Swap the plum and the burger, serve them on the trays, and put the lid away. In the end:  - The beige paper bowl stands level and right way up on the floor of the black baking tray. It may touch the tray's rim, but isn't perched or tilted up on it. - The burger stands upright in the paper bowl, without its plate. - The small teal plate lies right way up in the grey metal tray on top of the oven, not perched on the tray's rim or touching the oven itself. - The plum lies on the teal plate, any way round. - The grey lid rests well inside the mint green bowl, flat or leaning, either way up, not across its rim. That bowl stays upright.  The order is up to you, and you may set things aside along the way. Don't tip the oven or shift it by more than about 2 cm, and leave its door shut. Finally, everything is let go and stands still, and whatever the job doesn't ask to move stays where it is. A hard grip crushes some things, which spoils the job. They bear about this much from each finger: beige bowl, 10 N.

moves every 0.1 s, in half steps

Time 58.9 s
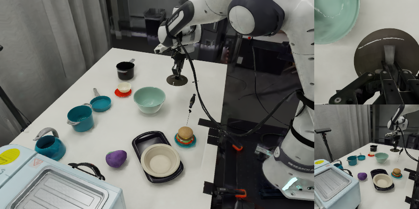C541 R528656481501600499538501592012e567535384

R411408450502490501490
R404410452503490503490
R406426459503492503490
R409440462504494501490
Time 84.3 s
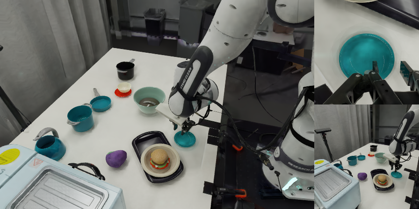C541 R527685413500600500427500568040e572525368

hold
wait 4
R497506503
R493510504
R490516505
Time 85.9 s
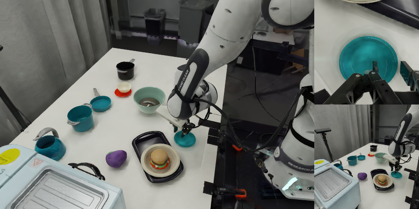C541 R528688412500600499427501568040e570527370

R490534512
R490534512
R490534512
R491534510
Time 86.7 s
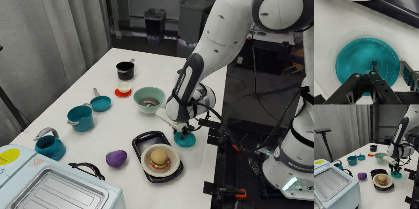C541 R527692412500600499427501568040e567530372

R491536510
R500500500500500500500
hold
hold
hold
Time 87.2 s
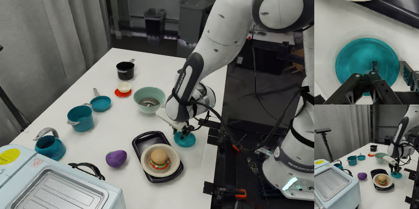C541 R527692412499600499427500568040e567530372

R502502499500500500460
R502502499500500500460
R502502501500500500463
R502504501500500500472
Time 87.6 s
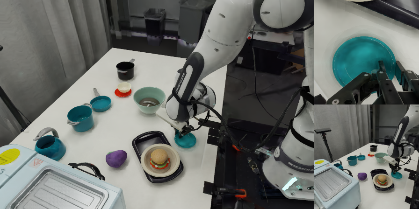C541 R527691412499600499427500569021e568530372

R502504499501500498480
R502506499501500498480
R502506499501500498480
R502506499
R502506499
R502506499
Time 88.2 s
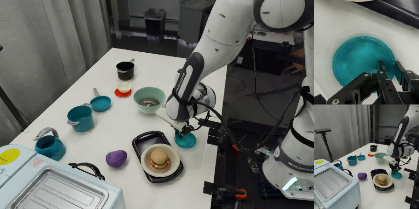C541 R527691412499600499427500569020e568530372

R502506501
R502506501
R502506501
R502506501
R502506501
R502506501
R502506501
R502506501
R502506501
R500478500
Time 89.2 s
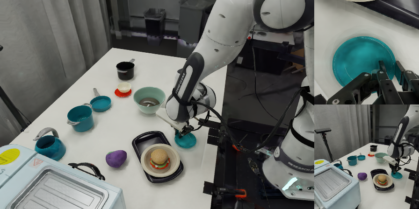C541 R527691412499600499427500568020e568529371

R500452500
R491412489
R480376477
R462354455495500503482
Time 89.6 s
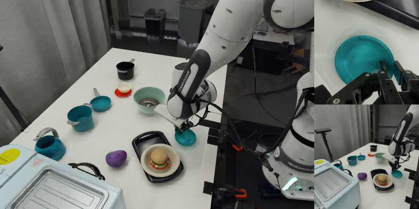C541 R526684413502600502426500568018e572526366

R452346437494502505483
R445356420493502504483
R440366415494504505490
R437380414495504503490
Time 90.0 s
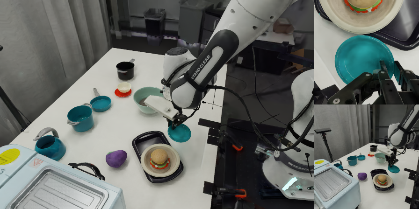C541 R518668404501600500426500567017e585518362

R430388416
R430402428
R431412437
R439426448
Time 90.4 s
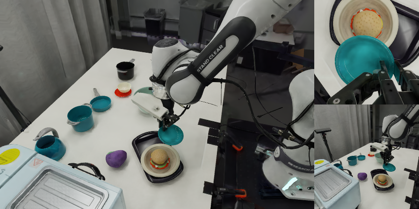C541 R508656391500600498427501568017e593515361

R440432450
R440434450
R439434452
R438434450
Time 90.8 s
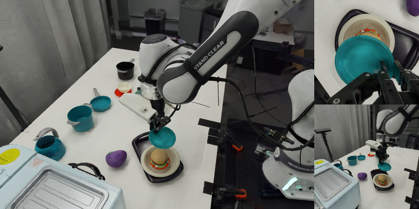C541 R498648381500600498427501568017e593515359

R436436449
R437440453
R433444452
R431448452
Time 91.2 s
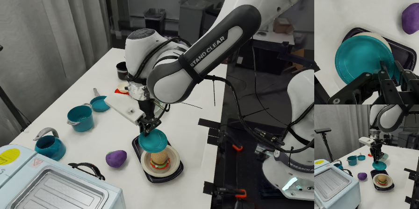C541 R490641371499600498426501568017e592515357

R431452452
R428454449
R427454446
R427456446
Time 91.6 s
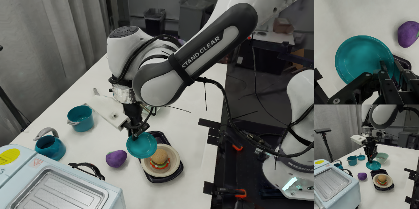C541 R482637364499600499426500567017e588516354

R425456444
R424456441
R425458444
R424460441
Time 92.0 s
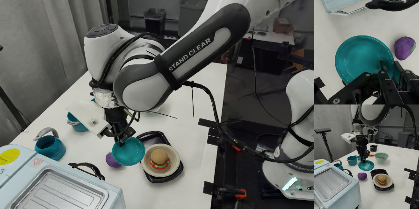C541 R473633355499600499426500567017e583518351

R423462439
R424462441
R423464439
R421464438
